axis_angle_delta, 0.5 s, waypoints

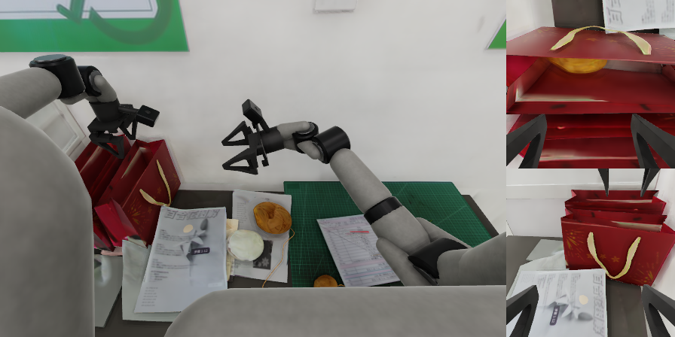R 511 126 282, -11 96 -26, 99 10 -5, 87. L 559 392 273, -1 0 -100, -100 6 1, 71. Base. Camera 62 58 685, 70 1 -71, 0 -100 -2

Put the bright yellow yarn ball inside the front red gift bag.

done
